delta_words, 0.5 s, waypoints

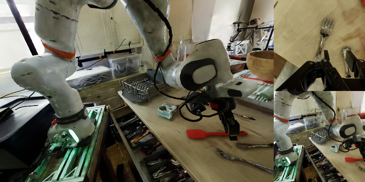R 310 356 295, 28 93 -23, 31 13 94, 33. Camera 451, -5 43 90, 99 11 0

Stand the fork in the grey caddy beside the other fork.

R right 16 down 32 near 28 tipaway 5 cw 10 tipright 4 close 1
